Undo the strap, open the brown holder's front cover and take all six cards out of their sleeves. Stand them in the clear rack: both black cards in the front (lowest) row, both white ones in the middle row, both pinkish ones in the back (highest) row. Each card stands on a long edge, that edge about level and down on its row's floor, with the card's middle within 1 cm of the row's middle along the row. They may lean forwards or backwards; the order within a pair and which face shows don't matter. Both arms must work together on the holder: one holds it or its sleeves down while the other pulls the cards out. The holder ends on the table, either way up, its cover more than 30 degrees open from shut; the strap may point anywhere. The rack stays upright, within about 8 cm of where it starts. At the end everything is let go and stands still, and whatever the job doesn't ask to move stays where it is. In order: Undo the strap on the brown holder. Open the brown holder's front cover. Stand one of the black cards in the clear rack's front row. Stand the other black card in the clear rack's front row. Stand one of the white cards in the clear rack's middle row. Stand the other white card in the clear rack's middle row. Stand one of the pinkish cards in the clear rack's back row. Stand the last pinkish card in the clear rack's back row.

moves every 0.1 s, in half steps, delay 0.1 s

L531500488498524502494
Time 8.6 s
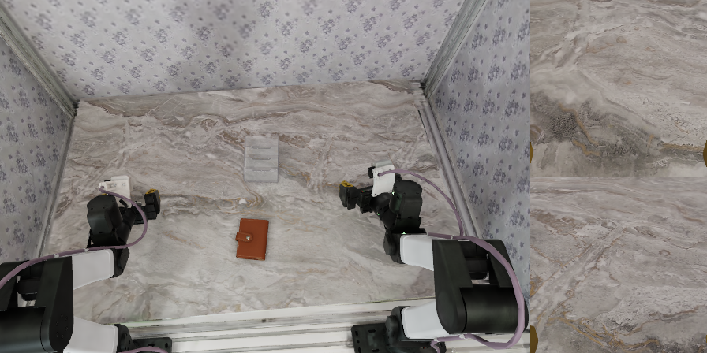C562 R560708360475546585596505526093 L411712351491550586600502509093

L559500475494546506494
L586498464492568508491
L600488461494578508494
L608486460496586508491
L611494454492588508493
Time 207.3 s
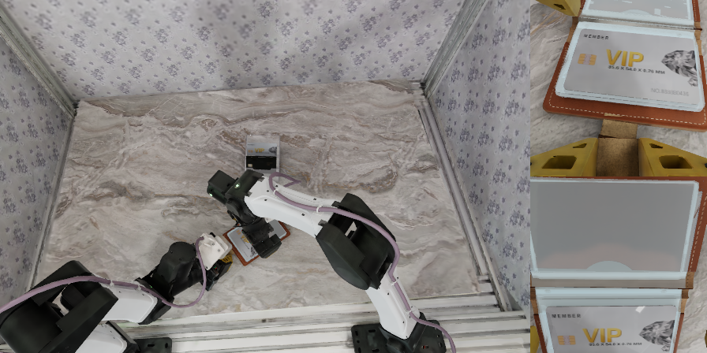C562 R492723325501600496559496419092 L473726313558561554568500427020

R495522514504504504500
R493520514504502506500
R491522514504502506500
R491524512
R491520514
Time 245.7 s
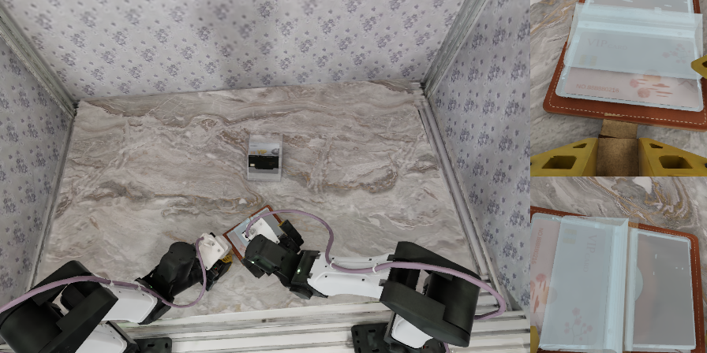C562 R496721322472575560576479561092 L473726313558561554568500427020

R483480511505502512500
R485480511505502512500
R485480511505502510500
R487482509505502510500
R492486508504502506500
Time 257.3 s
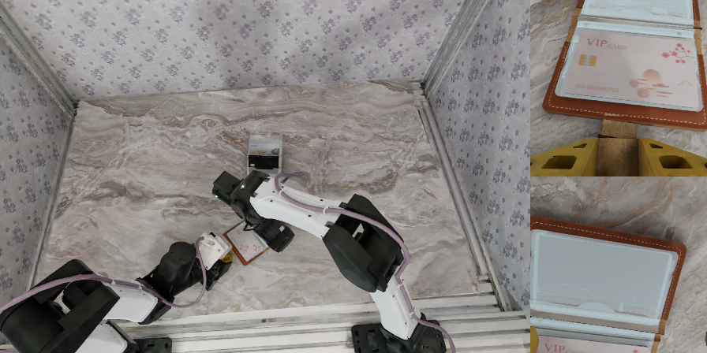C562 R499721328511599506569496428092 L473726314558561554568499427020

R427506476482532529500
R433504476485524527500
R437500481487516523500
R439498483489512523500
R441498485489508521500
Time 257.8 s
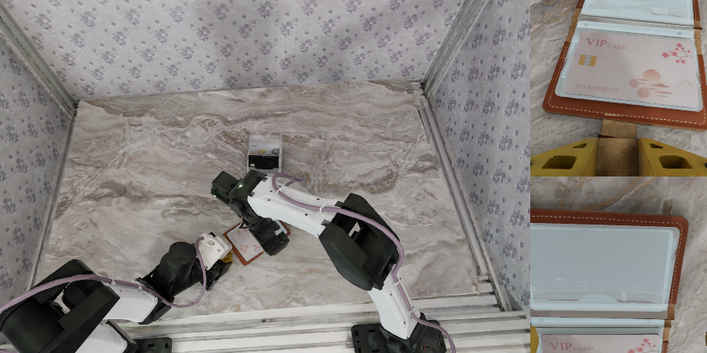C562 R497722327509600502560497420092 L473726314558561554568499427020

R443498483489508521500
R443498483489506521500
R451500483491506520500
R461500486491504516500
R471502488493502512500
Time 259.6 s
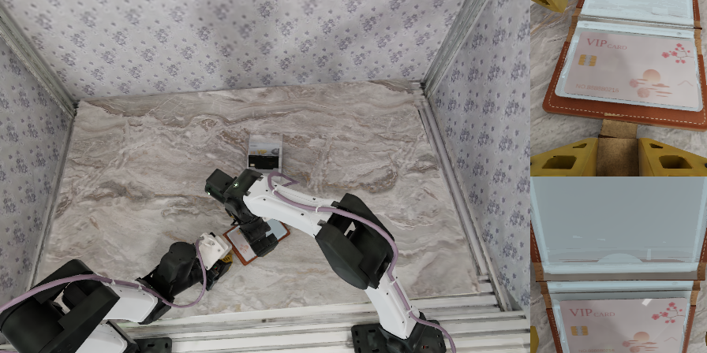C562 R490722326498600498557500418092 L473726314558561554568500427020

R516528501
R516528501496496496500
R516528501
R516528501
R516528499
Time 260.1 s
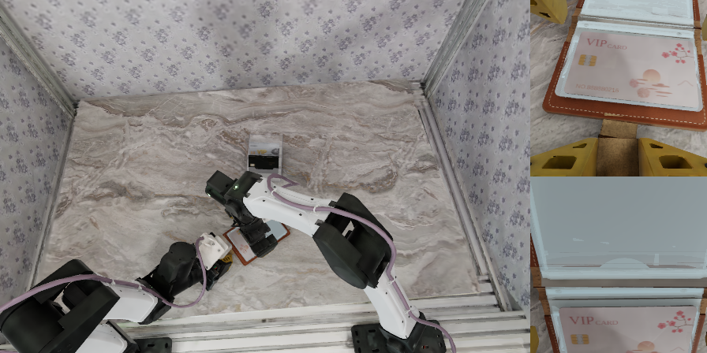C562 R489725326498600498557500418092 L473726314558561554568500427020

R514528499
R514524499
R514520499
R516516499
R516516499
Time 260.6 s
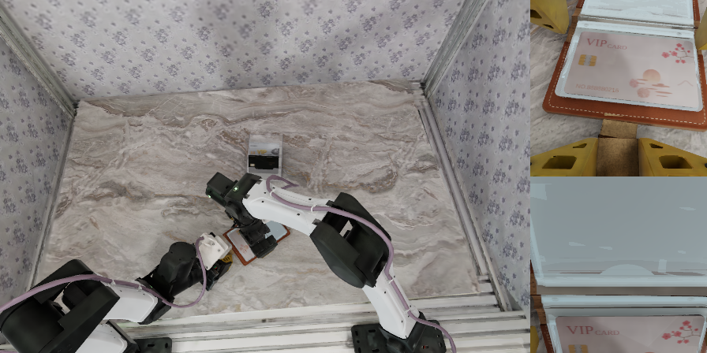C562 R489727327498600499558500418092 L473726314558561554568499427020

R514514497
R510508499
R508506500
R508506500
R508506498
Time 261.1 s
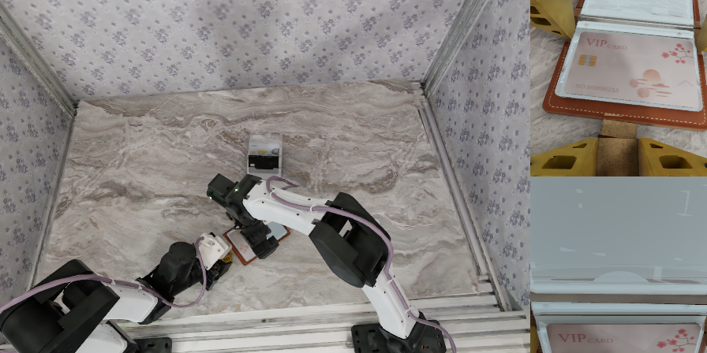C562 R490728326499600498559499419092 L473726314558561554568499427020

R508506498
R508506498
R508506498
R508506498
R508506498
R508506498
R508506498
R506504498
R506502498
R506498496
R506494496
R506490496
R508492498
R510494501
R510494499
R508494498
R510494499
R510494499
R510494499
R510494499
R510494499
R510494499
R510494499
R508494498
R510494499
R510494499
R510494499
R510486499
R510480501
R510480501
R510480501
R510480501
R510480501
R510480501
R510480501
R510480501
R510480501
R510480499
R510480501
R510480501
R510480501
R510480501
R508476498
R508470498
R506466496
R504460496
R504460496
R504462496
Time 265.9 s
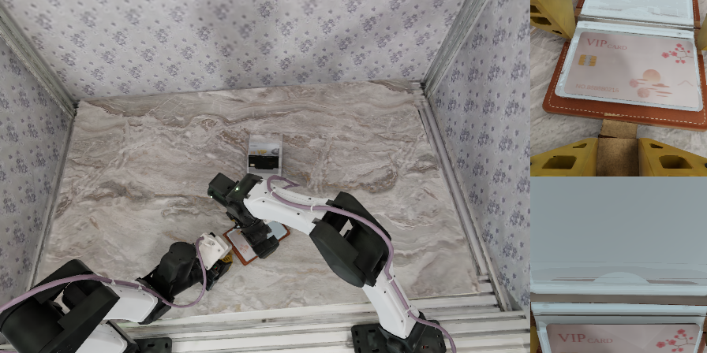C562 R490728326499600496559498420092 L473726314558561554568499427020

R502462500
R500464500
R500464500
R500464500
R498466502
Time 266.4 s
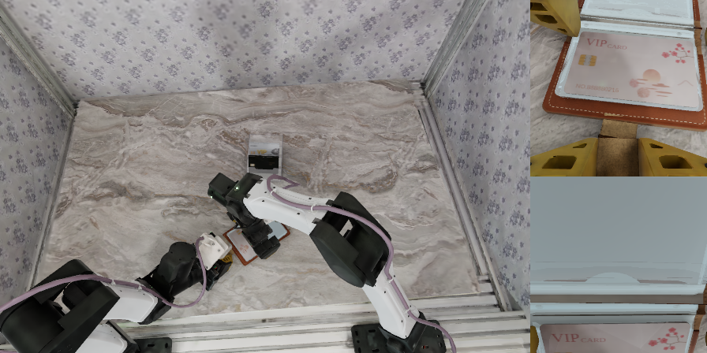C562 R491727325500600496559497420092 L473726314558561554568499427020

R498472502
R498478502
R498482502
R498486504
R496490504
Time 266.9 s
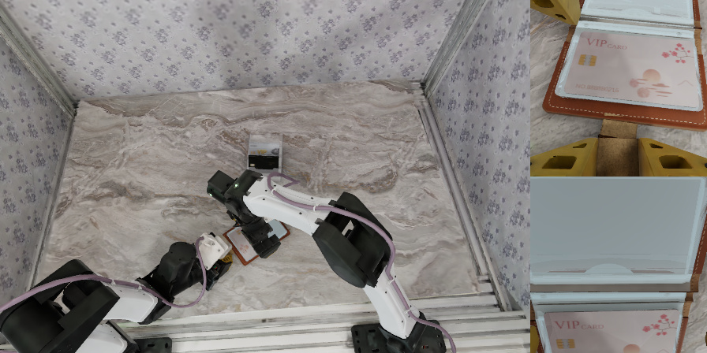C562 R491724325500600495559496419092 L473726314558561554568500427020

R498496504
R500502504
R500502504
R500502504
hold
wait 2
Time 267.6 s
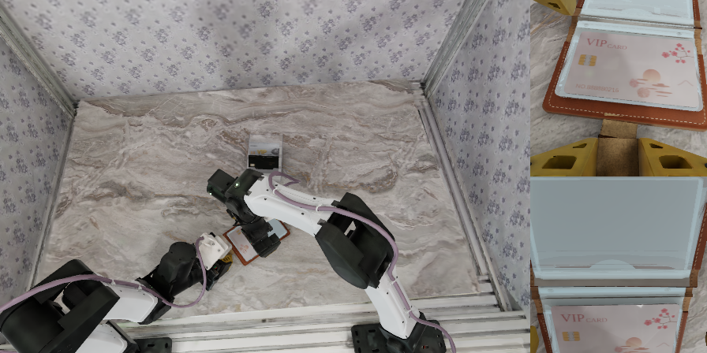C562 R491723326500600496558497419092 L473726314558561554568500427020

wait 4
R498508502
R498512502
R500518502
R500524502
R500528502
R502534500
R506532498
R508532496
R506528498
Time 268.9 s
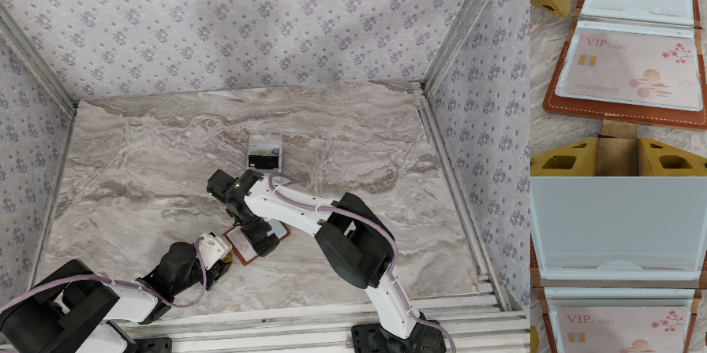C562 R490724326498600498558499419092 L473726314558561554568500427020

R506526496
R506526496
R506526496
R506524498
R504520498
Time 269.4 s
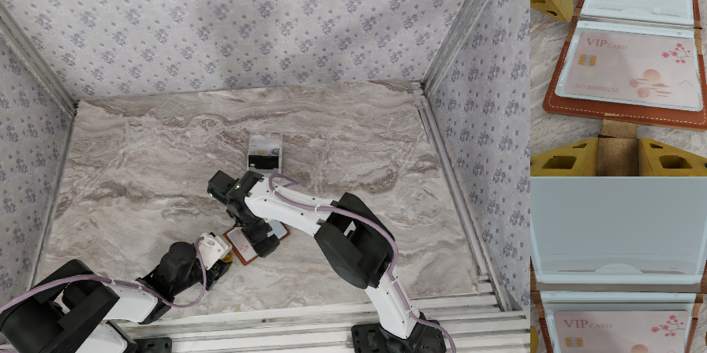C562 R491725326498600498558499419092 L473726314558561554568500427020

R504516500
R504516498
R506512498
R504508498
hold
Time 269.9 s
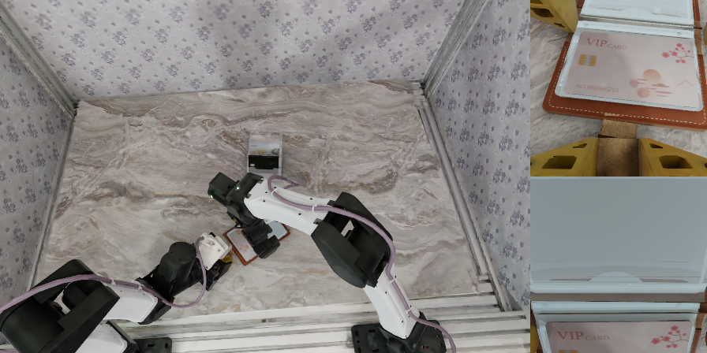C562 R491727326499600497558498419092 L473726314558561554568500427020

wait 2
R504500504
R506502506
R506504506
R504506502
R500508500
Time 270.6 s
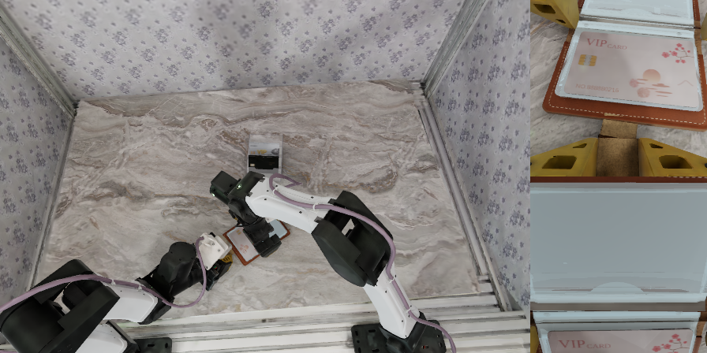C562 R492727327499600497558498419092 L473726314558561554568500427020

R498510498
R498508500
R498504500
hold
hold
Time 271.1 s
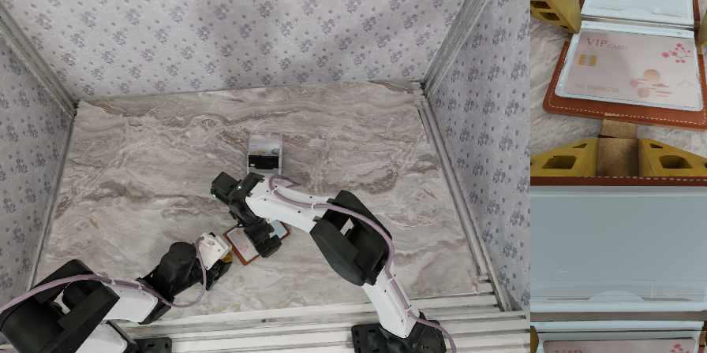C562 R492729327500600497558498419092 L473726314558561554568500427020

hold
R496500498
R496502498
R496502498
R496502496
R496500496
R498500496
hold
R498500498
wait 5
R496500498
R494500496
R494500496
R494500496
R496500496
R496500496
R496500496
R496500496
R496500496
R496500498
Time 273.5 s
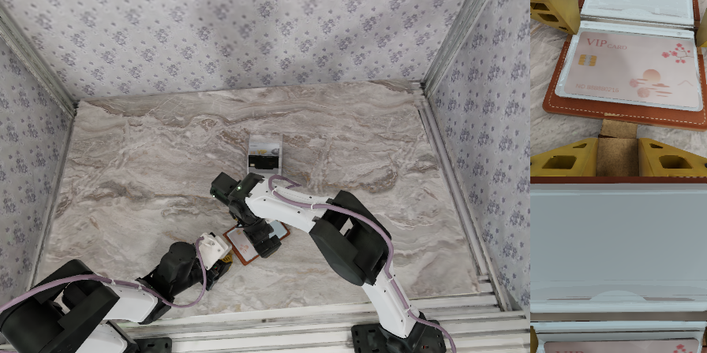C562 R492729327500600497558498418092 L473726314558561554568500427020

hold
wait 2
R498498498500500502494
R498498498500500502494
R498498498500500502488
R498498498500500502489
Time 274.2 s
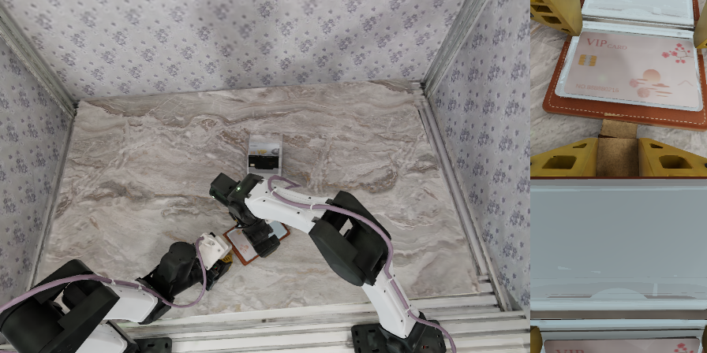C562 R491729327500600498558498418085 L473726314558561554568500427020

R500500498498500502492
R500500498498500500494
R500498498500500502494
R500498498500500500504
hold
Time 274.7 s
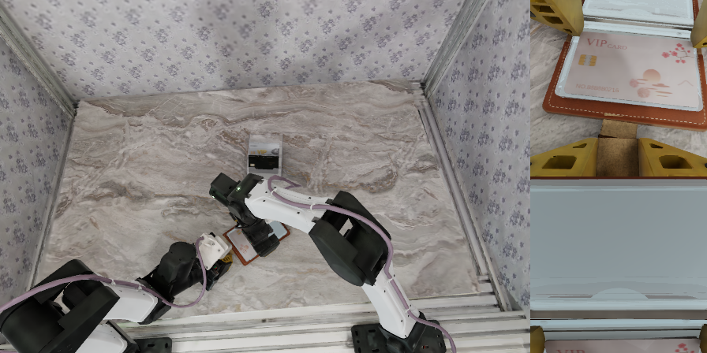C562 R491729327499600498558498418084 L473726314558561554568500427020

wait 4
R502492500
R504486500498500502500
R510482503496500506500
R516476507493500510500
R516478507493500510500
R512478503493498510500
R512478503496498506500
R512478503
R512478503
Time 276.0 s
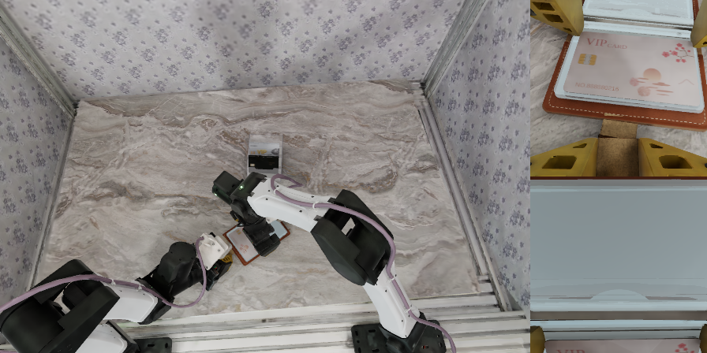C562 R491729327497600496558498418084 L473726314558561554568500427020

R512478503
R512478503
R512482503
R510486501
R506492500
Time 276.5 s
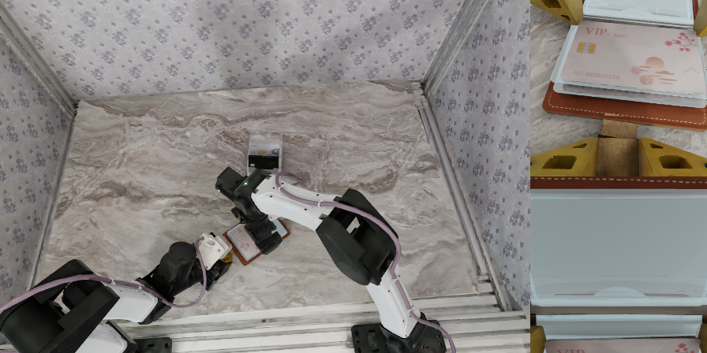C562 R492726328494600494558499418084 L473726314558561554568500427020

R504496498
hold
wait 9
R510498503496500504500
R516496507491500510500
R520496509489500513500
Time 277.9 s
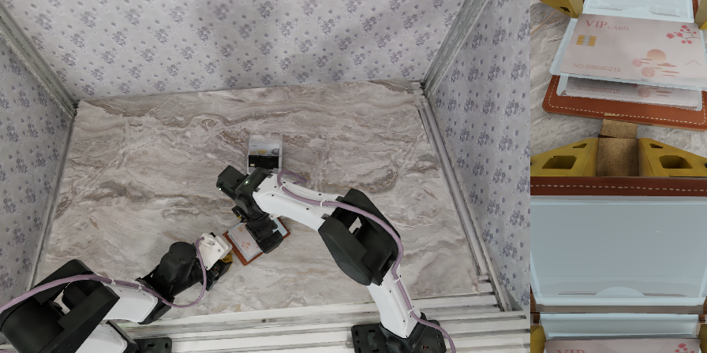C562 R493726328494600494558499419084 L473726314558561554568500427020

R521500511487500515500
R518506509489500511500
R514508509493498510500
R515508511498498504500
R519510515502500500500
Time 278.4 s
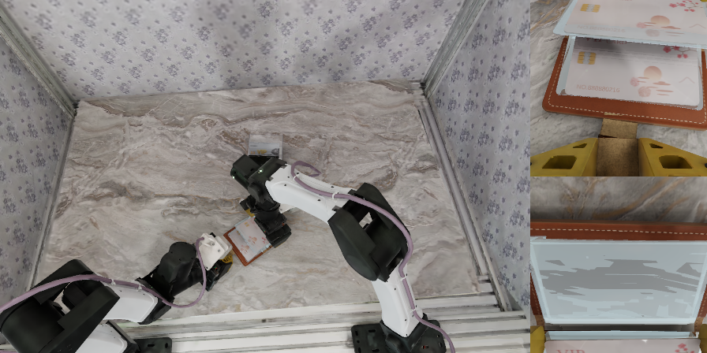C562 R497724330488599489558498419084 L473726313559561553568499427020

R523510517504500496500
R527510521508502492500
R529510524511502489500 L498498502
R533510526513502485500 L498498502
R531510526513504485500 L496498502
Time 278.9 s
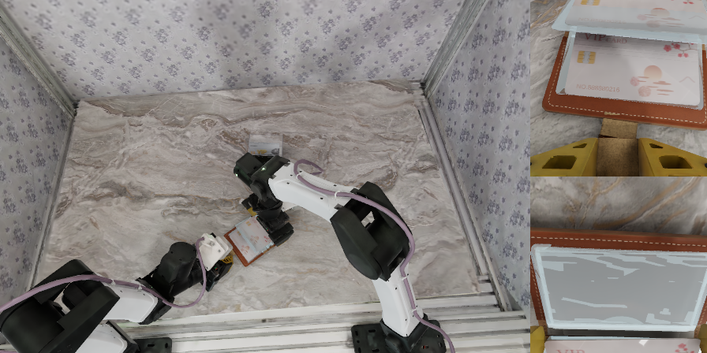C562 R498724331488599488560498420084 L474726313559561553567498426020

R529510524513504485500 L496498504
R525510521511504489500 L496498504
R523510519509504488500 L498498504
R521510517509504490500 L498498502
R519510517509504490500 L498498502
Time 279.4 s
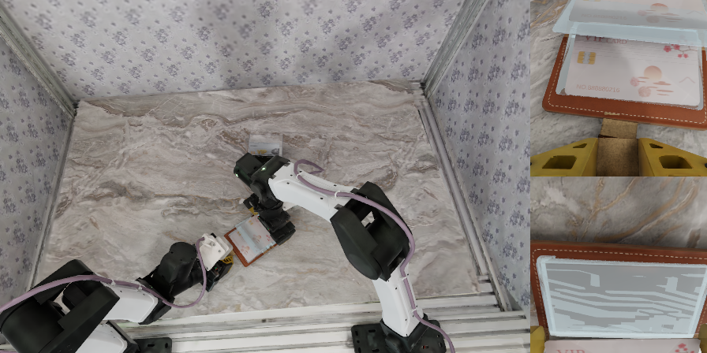C562 R499724332491599490560498420084 L474726313559561553567499426020

R517508515506504492500
R513508513504504494500
R508508506
R504508502
R502506502
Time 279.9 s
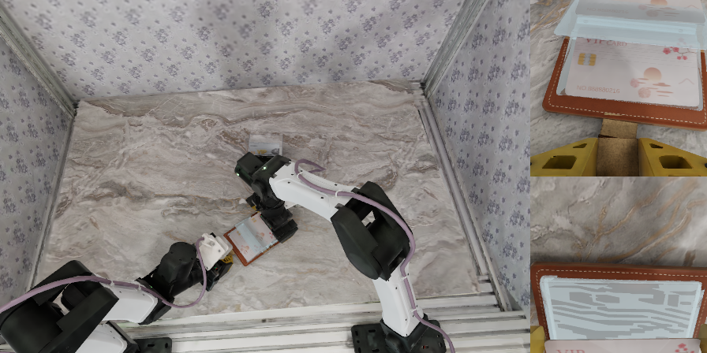C562 R501725334494600494559498419084 L474726313558561553568499426020

R502506502
R502506502
R502504502
R502504502
hold
hold
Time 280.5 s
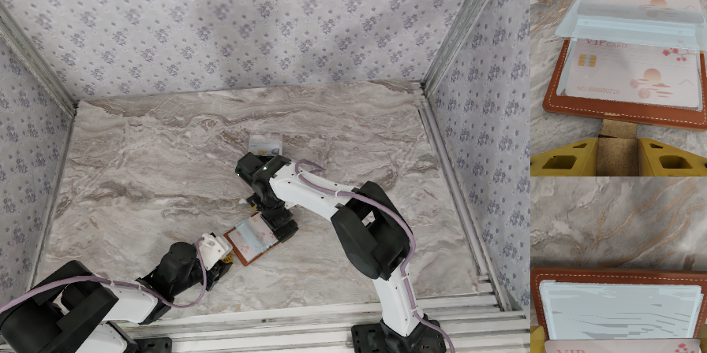C562 R502725334495600494559498419084 L473726313558561553568499427020

R498504498
R498502498
R498502498
R496502498
R496502498
R504504504504500494500
R512504509511500487500
R517504513513500483500
R523504517515500479500
R525504519513500481500
R525504517511500485500
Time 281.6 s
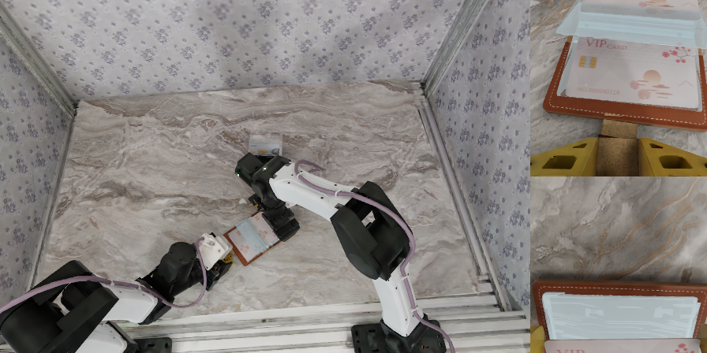C562 R504725335499600498559499419084 L473726313558561554568500427020

R531504522511500485500
R535504524511500485500
R544494532507500488500
R554484539504500494500
R550462541506486492500
R540438534507472490500 L498504498
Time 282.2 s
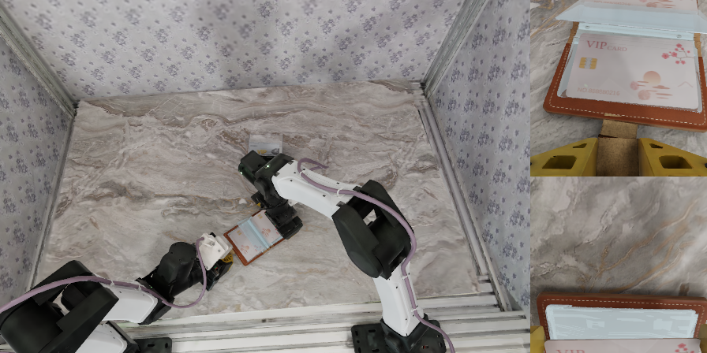C562 R508725338501600498558497419084 L473726313558561554568500427020

R489426523518454493500
R451416525532446496500
R438422533546446492500
R434428539555448491500
R431432550561450491500
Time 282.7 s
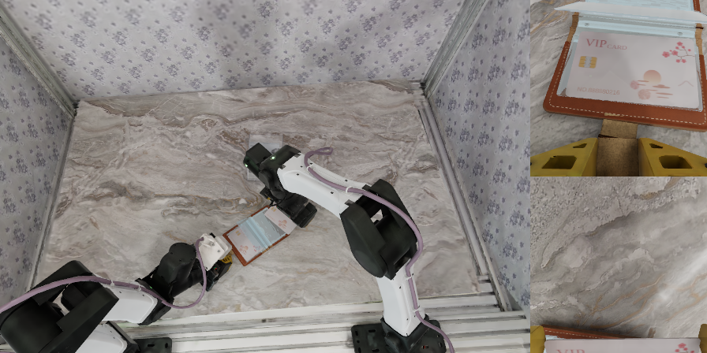C562 R514719342516598508574494433084 L473726313558561554568500427020

R429436560566452493500
R429440564568454494500
R425438564570454494500
R420432568570454496500
R416426568572454498500
